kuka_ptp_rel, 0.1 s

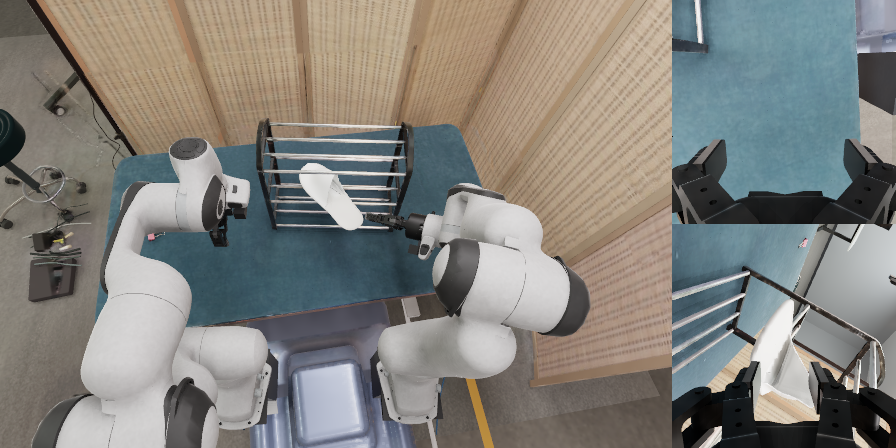R joints 1 -7 -21 -161 85 107 45, 396 -153 222, 37 89 -25, -33 38 86, 36. L joints 0 -41 -1 -154 1 112 45, 323 252 308, -2 1 -100, -100 0 2, 85. Camera -131 -6 1204, 46 -3 -89, -3 -100 2

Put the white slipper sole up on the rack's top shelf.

R: PTP_REL {A1 -0.57, A2 3.27, A3 -0.74, A4 0.99, A5 -0.41, A6 -3.59, A7 1.31}
R: GRIP(36.3)
